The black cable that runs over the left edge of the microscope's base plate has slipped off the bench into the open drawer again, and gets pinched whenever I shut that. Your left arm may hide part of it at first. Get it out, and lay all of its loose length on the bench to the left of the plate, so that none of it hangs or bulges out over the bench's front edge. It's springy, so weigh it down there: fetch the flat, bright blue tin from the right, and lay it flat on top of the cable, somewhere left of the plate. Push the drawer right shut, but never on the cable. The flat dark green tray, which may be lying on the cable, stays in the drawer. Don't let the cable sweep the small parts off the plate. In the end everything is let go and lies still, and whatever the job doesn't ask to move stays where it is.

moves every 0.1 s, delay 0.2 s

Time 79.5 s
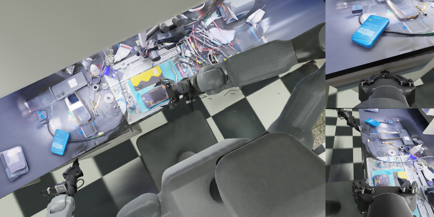C583 R492748292440579493468484593089e613636313 L390805221486578561598500522000e419665144

hold
hold
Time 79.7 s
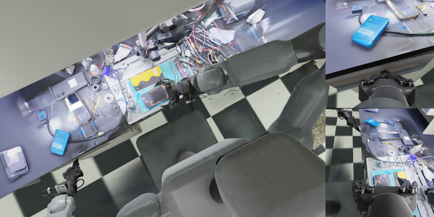C583 R492748292440579493468484593089e613636313 L390805221486578561598500522000e419665144

L504495491
L509491482
L512486475499500500540
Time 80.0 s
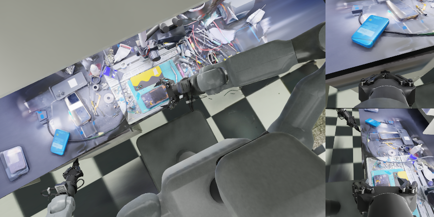C583 R492748292440579493468484593089e613636313 L390804221486577562598500522000e419664144

L513481476499500499540
L511471480499500499540
